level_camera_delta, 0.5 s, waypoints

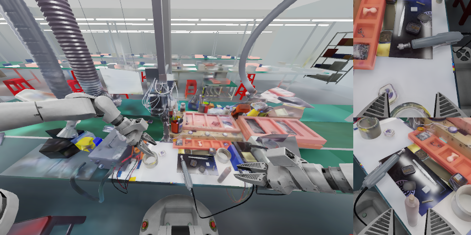R 290 468 210, -48 77 41, 66 1 76, 43. L -135 499 351, 53 85 -1, -2 0 -100, 64. Base. Camera 655, 1 61 80, 100 -1 0

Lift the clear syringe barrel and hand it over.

R473554521500500500501 L500500500500500500501 B500500500
